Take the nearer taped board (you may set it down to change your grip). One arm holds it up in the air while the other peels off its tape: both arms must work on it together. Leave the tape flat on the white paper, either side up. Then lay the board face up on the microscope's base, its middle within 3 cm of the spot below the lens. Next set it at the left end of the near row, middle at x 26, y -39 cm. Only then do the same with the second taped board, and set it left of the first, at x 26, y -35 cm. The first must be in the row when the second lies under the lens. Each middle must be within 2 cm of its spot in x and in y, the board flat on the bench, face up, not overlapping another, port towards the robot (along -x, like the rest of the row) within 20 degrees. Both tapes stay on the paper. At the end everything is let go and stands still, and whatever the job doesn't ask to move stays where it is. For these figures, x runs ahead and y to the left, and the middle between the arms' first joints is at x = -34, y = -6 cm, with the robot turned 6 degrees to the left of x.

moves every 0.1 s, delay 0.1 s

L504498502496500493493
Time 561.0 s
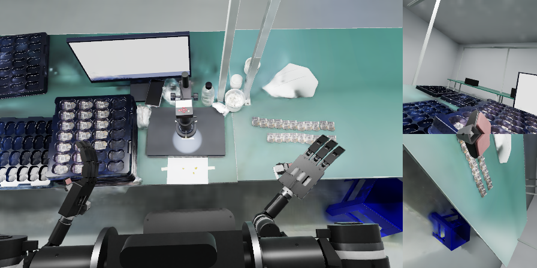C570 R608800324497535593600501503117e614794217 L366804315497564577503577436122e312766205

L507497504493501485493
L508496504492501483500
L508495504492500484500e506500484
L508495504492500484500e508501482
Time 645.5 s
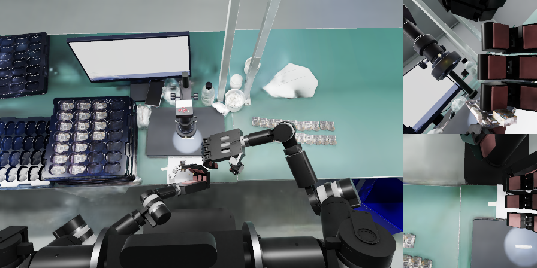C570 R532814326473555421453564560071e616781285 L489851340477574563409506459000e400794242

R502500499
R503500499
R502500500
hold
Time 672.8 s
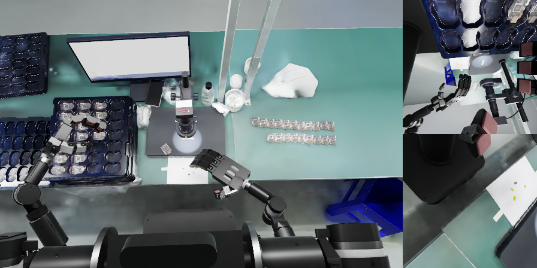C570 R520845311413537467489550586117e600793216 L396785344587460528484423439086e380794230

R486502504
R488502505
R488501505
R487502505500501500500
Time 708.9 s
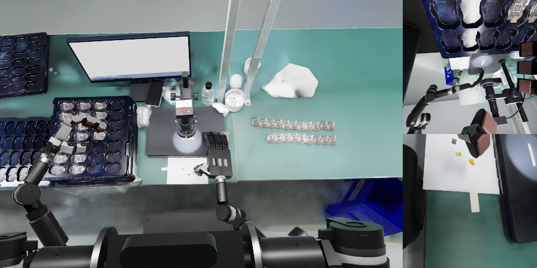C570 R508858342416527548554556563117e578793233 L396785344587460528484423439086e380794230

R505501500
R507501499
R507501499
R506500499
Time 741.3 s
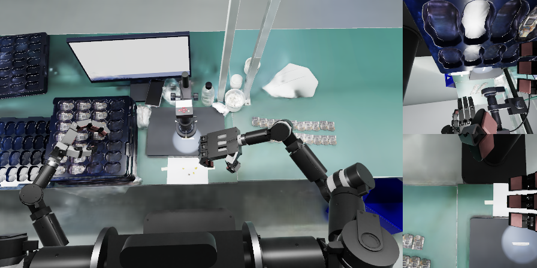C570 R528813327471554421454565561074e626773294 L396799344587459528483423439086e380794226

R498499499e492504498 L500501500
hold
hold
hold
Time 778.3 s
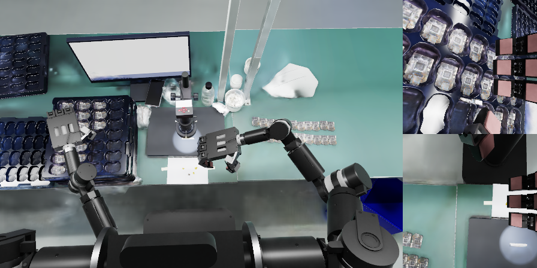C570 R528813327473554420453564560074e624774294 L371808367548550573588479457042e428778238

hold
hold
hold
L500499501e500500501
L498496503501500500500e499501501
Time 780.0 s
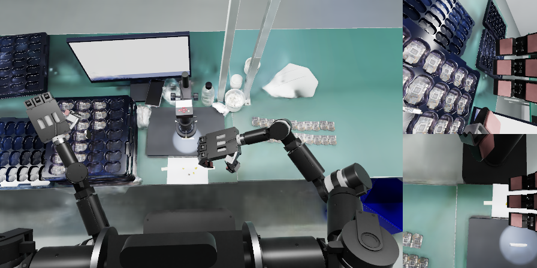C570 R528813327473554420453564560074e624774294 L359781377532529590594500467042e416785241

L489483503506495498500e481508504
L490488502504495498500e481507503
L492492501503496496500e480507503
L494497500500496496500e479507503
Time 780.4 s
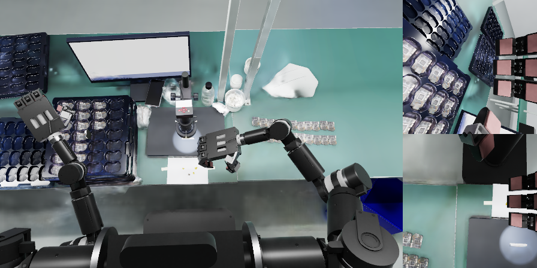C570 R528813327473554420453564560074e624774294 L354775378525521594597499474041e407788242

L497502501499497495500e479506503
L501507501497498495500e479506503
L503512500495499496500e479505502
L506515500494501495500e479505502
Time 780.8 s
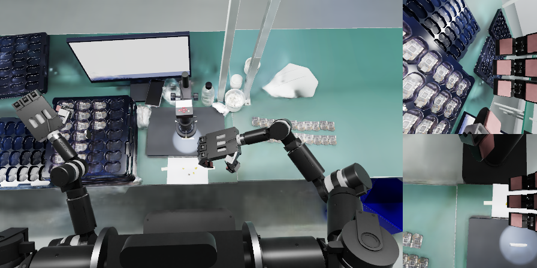C570 R528813327473554420453564560074e624774294 L353777378522523595597492479041e399791243

L508518498492502496500e480504502
L511520497491502496500e480504502
L512521497491503496500e480503502
L514523496490504497500e480503502
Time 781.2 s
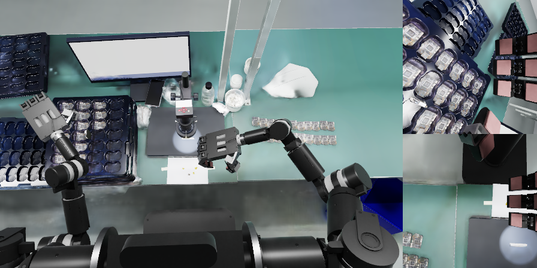C570 R528813327473554420453564560074e624774294 L357786377527534590596482478041e390793244

L516524494489505498500e482502501
L516522493490506498500e483502501
L516521492490506498500e484501500
L515520491490506499500e486501501
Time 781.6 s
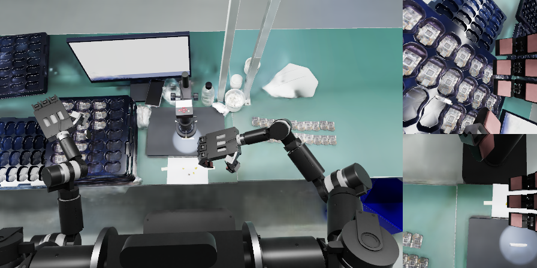C570 R528813327473554420453564560074e624774294 L365797374535547581593474474041e382794244

L514518491491506500500e487501500
L512516491492505500500e489500500
L510513492494504500500e491500500
L508510493495504500500e492500500
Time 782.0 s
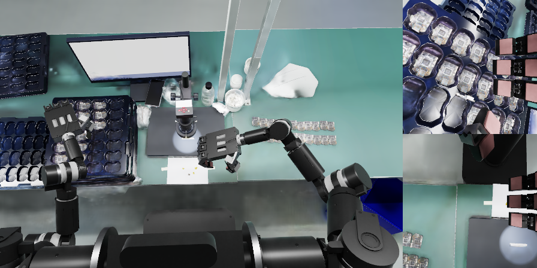C570 R528813327473554420453564560074e624774294 L371805370542557570591470470041e377794244

L505507495496503500500e494500500
L502504498e497500500
Le499500500
hold
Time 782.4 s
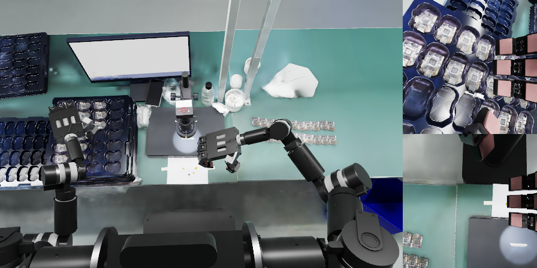C570 R528813327473554420453564560074e624774294 L373807368545560566589468468041e375794244

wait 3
L500502500500500500492
L500505499500500500492
L500505499e482499504
L500505500e477498507
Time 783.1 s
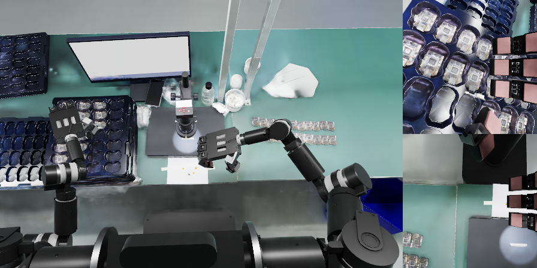C570 R528813327473554420453564560074e624774294 L373809368545560566589468469033e375794244

L498503501
L499504500
L500503500
L500502499e486498505
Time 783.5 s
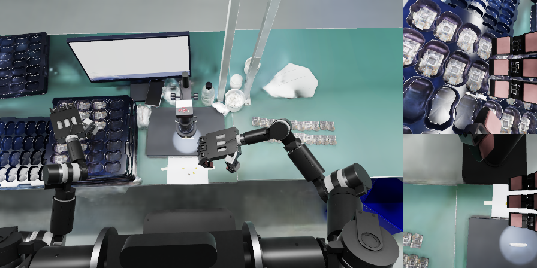C570 R528813327473554420453564560074e624774294 L373810368545560566589468468033e369794245

L500502499e484498506
L498501501
L500502500
L500503500
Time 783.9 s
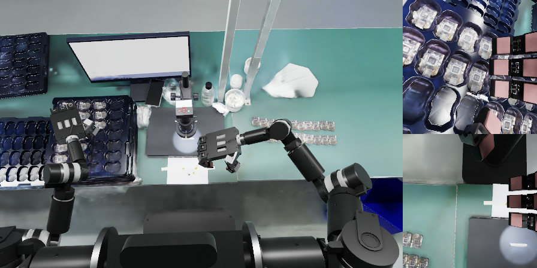C570 R528813327473554420453564560074e624774294 L373811368545560566589468468033e365793246

L500503500
L500502500e492498503
L500502500e491498504
L499502500
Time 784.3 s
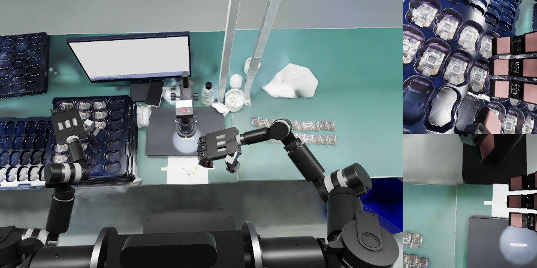C570 R528813327473554420453564560074e624774294 L373812368545560566589468468033e364793246

L500503500
L500503500
L500502500
L500502500
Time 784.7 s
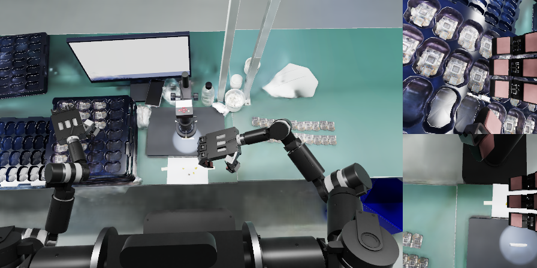C570 R528813327473554420453564560074e624774294 L373813368545560566589468468033e363793246

hold
hold
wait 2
L499504501500499500500
L499506502500498500500
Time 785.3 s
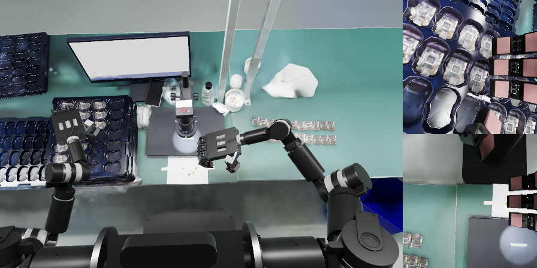C570 R528813327473554420453564560074e624774294 L373814368544560566590468469033e363793246

L499506502500498500500
L499505501
L500504500
L500505500
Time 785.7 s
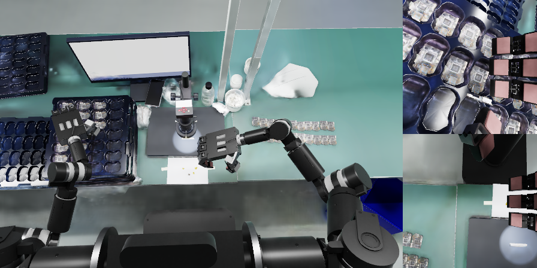C570 R528813327473554420453564560074e624774294 L372816369543560567590468471033e365793246

L500505500
L500505500
L500504500
L500504500
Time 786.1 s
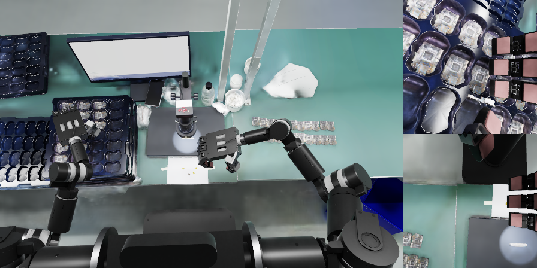C570 R528813327473554420453564560074e624774294 L372818369543560567590468471033e365793246

L500503500
L500502500
L500502500
L500503500
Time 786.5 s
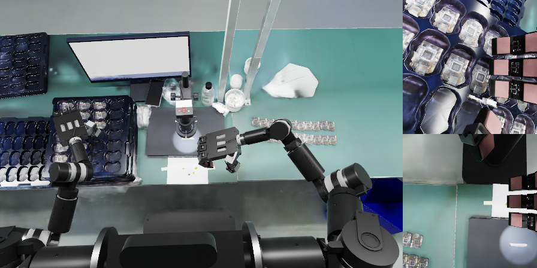C570 R528813327473554420453564560074e624774294 L372819369543560567590468471033e365793245

L501503500
L501502500
L500502500
L500503500
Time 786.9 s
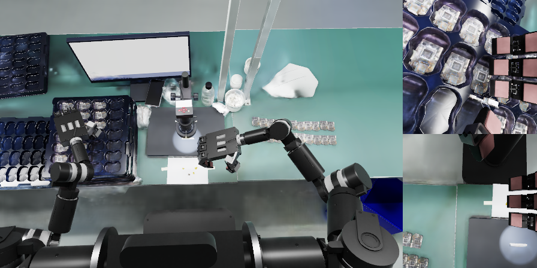C570 R528813327473554420453564560074e624774294 L372820369543560567590468471033e365793245

L500503500
L500502500
L500502499
L500503499
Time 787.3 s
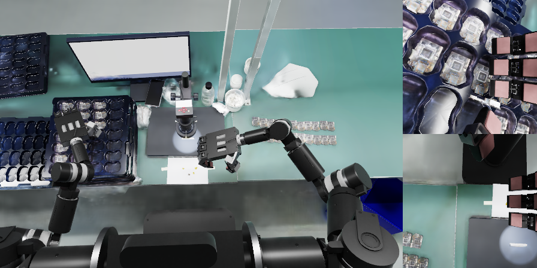C570 R528813327473554420453564560074e624774294 L372821369543560567590468471033e365793245

L500503500
hold
hold
hold
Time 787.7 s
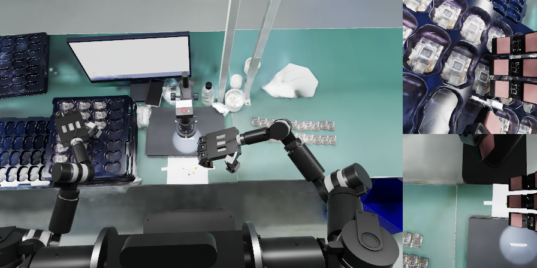C570 R528813327473554420453564560074e624774294 L372822369543560567590468471033e365794245

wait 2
L501501500500499500496
L501503500
L501503500
L500502500
L500502500500500500496
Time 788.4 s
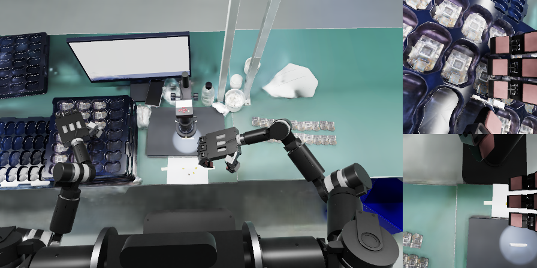C570 R528813327473554420453564560074e624774294 L372823369543560568590468471028e366794245

L500503500
L500503500
L500502500
L500502500
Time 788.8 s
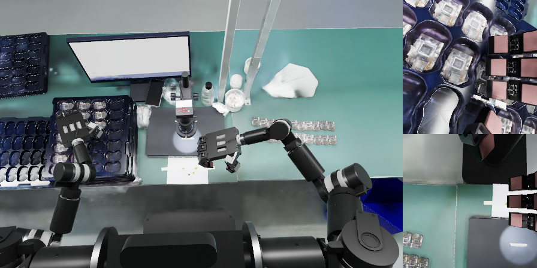C570 R528813327473554420453564560074e624774294 L372824369543560568590468471024e366794244

L500503500
L500502499
L500502499500500500495
L500502500500500500495
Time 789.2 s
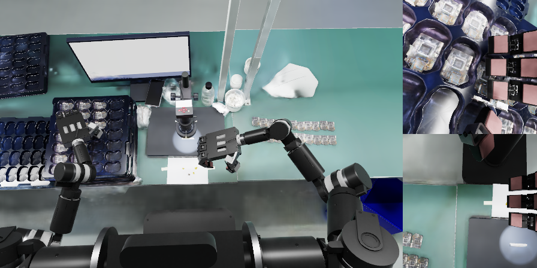C570 R528813327473554420453564560074e624774294 L372825369543560568590468471020e366794244

hold
L500501500
L500501500500500500494
L499501500500500500494
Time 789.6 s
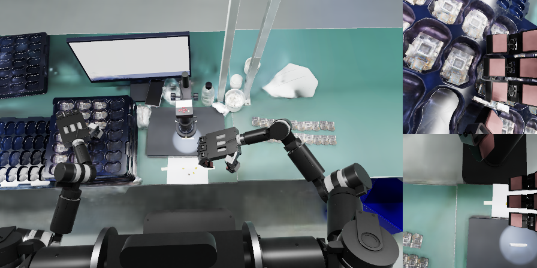C570 R528813327473554420453564560074e624774294 L372825369543560568590468471015e366794244

hold
hold
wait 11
L500496500
L500493500
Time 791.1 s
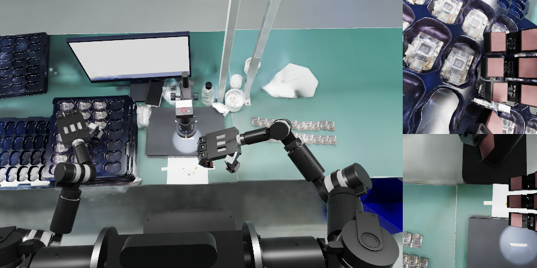C570 R528813327473554420453564560074e624774294 L372825369543560567590468471011e366794244

L501492500
L501491500
L500491501
L500491501
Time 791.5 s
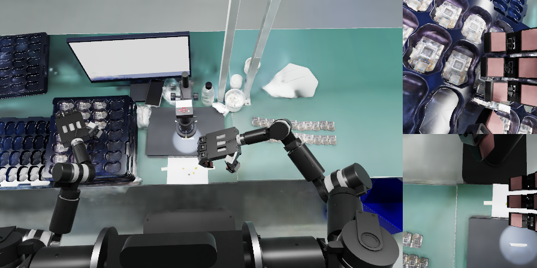C570 R528813327473554420453564560074e624774294 L372822369543560567590468471011e365794245

L500491501
L500493501
L500494500500500500490
L500493500500500500490
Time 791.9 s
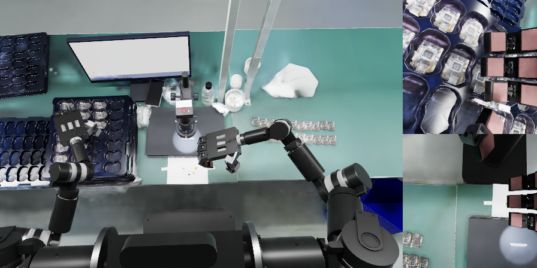C570 R528813327473554420453564560074e624774294 L372819369543560567590468471006e365793246

L500493501
L501494501
L501494500
L500493500
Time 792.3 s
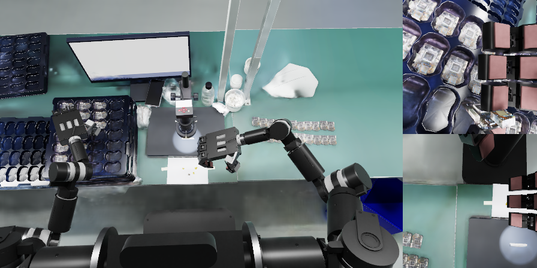C570 R528813327473554420453564560074e624774294 L372816369543560567590468471000e365793246

L500496501
hold
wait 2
R503500500 L506498498
R505499500 L511496495
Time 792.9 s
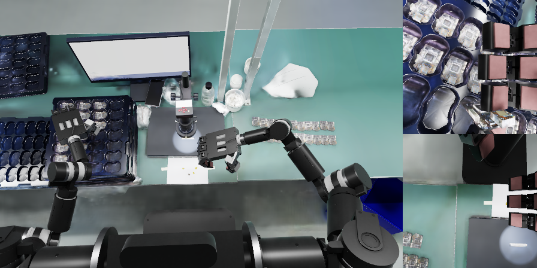C570 R528813327473554420453564560074e624774294 L373815369543560567590468471000e365793247

R506499500 L512496494
R506499499 L512497494
R506500499 L513497494
R506500500 L513496494
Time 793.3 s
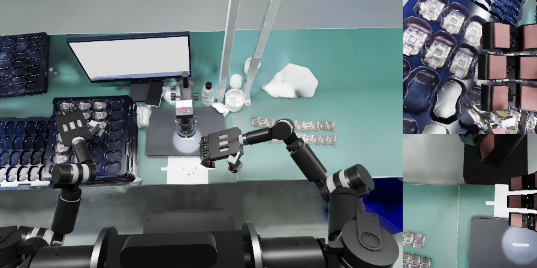C570 R531812327473554420453564560074e626774293 L378813366543560568590468471000e369794246

R506499499e498503497 L512496494
R505499499e497504496 L509497496
R505499499 L510499495500502501500
R506500500 L512500493501503502500
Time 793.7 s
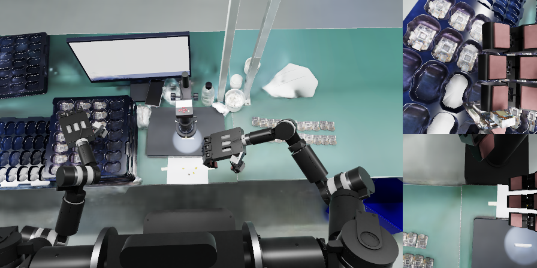C570 R533812326473554420453564560074e627775291 L382812364543560567590469470000e372794245

R507500500 L512500492502504502500
R507499499 L512500492502505503500
R507499499 L512500493502504503500
R507500499 L512500493502504502500
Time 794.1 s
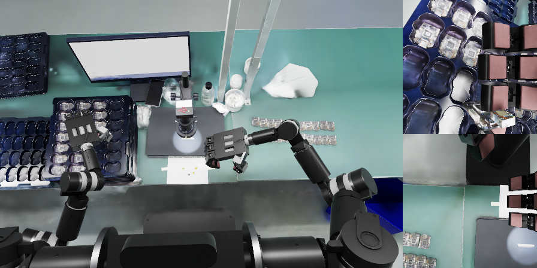C570 R536812326473554420453564560074e629775291 L388811361545560566589473464000e371795242

R505500500 L508500495501503501500
R504499500 L507501495501503502500
R506499499 L511500493502504503500
R507500499 L512500492502504502500
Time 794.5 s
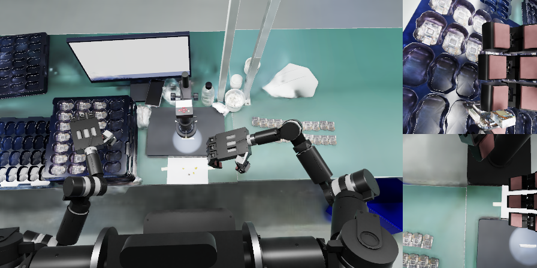C570 R538812326473554420453564560074e630775290 L392811359546560565588477459000e371795238

R507500500e499502497 L511500492502504502500
R507499500e499502497 L511500492502505503500
R506499499 L512500493502505503500
R505500499 L508501495501503501500
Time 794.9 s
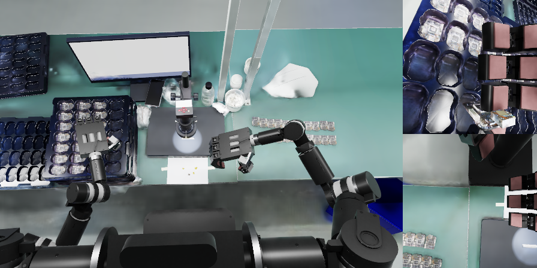C570 R541811326473554420453564560074e631775289 L397811356548560564586482452000e370796235

R505500499 L508501495501503501500
R506499499 L511500493502504502500
R507499500 L512500492502504503500
R507500500 L511500493502504503500
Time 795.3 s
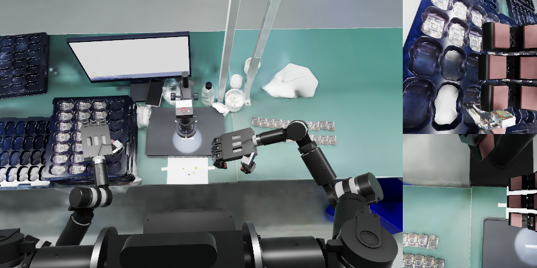C570 R543811326473554420453564560074e633775288 L402811354550560563584485447000e369796232

R507500499 L512500493502504502500
R507499499 L512500492502504503500
R505499500 L508500494501503502500
R505500500 L508500495501503501500
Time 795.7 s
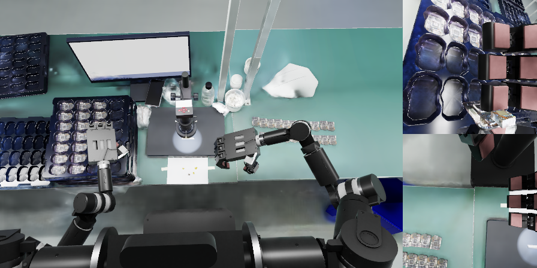C570 R546811326473554420453564560074e635775287 L406811351551560561581490442000e369796229

R506500499 L511500494502504502500
R507499499 L512500492502505503500
R507499499 L511500492502505503500
R507500499 L511500493502504502500
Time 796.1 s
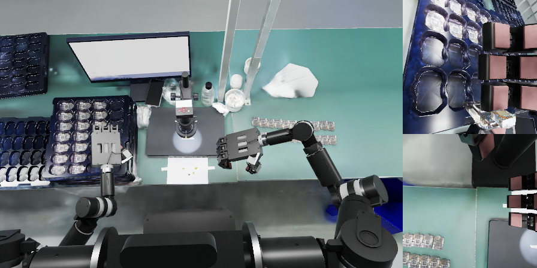C570 R549811325473554420453564560074e636774286 L411811348553560560577494437000e368796227

R507500500 L512500493502504502500
R505499500 L508500495501503502500
R505499499 L508501496501503502500
R507499499 L512501496503505503500
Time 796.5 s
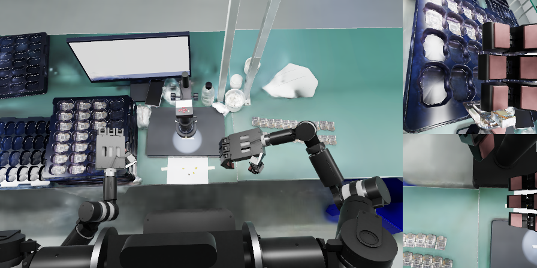C570 R551810325473554420453564560074e638774285 L416810346555560558574498433000e367796225

R509500499 L513501496503505503500
R509500499 L513501496502505503500
R508499499 L513501496502506503500
R505499500 L507501498502503502500
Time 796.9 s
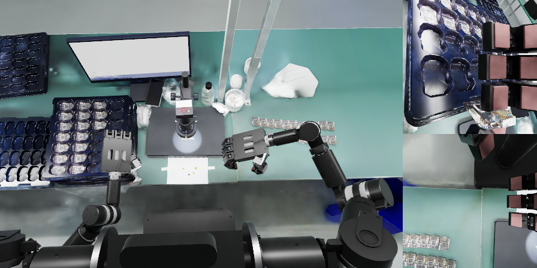C570 R555810325473554420453564560074e640774284 L421811345556561556568504427000e366796225

L507501498502503502500
L513500497502505503500
L513500496502505503500
L513501496502505503500
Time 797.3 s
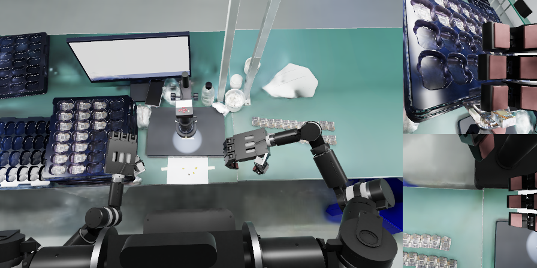C570 R555810325473554420453564560074e641774284 L426811344558561554563509423000e365796225

L513501497503505503500
L507500498502503502500
L507501498501503502500
L511501497502505502500
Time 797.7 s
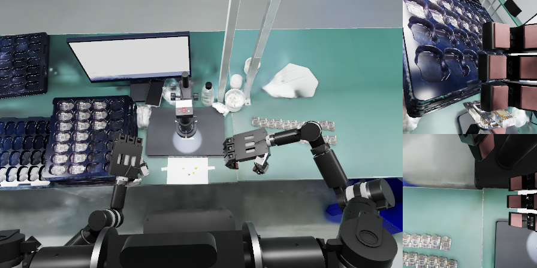C570 R556810325473554420453564560074e641774284 L430811342559562552558514419000e364796225

L512501497503505503500
L510501497502504503500
L509500497501504502500
L509500498502504502500
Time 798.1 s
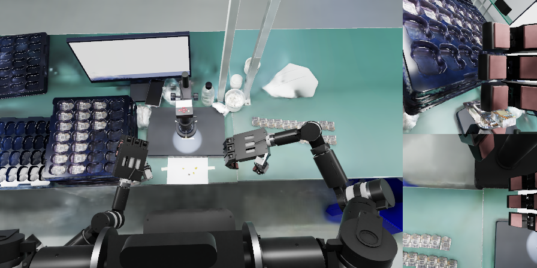C570 R556810325473554420453564560074e641774284 L435812341560563550551518416000e363796226

L506500498502503502500
L506500498
L506500499501502501500
L506500499501503502500
